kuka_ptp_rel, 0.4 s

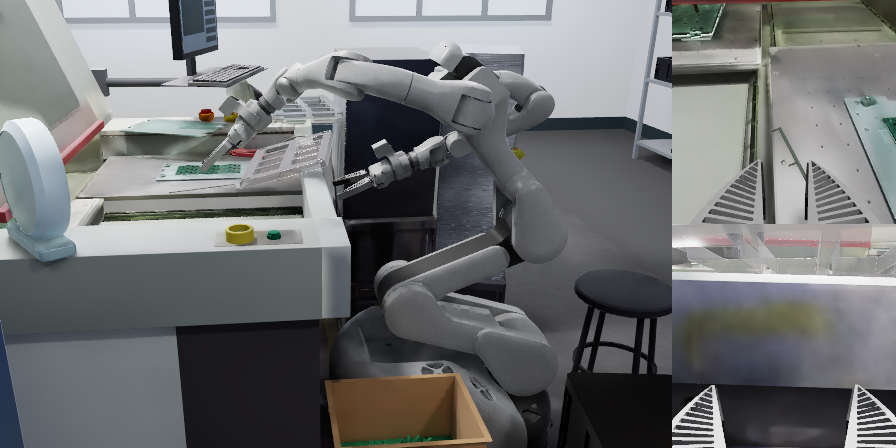R joints -141 4 8 -159 5 1 7, 291 -259 -34, 94 1 -35, 2 -100 3, 119. L joints -59 -4 109 -72 -154 7 63, 689 -161 84, 72 -6 -69, -7 -100 0, 39. Camera 501 1786 599, -9 -93 -34, -100 10 0

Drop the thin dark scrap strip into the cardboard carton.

L: PTP_REL {A1 -1.53, A2 -3.96, A3 4.27, A4 4.47, A5 -3.90, A6 -0.03, A7 -3.36}
L: GRIP(39.8)
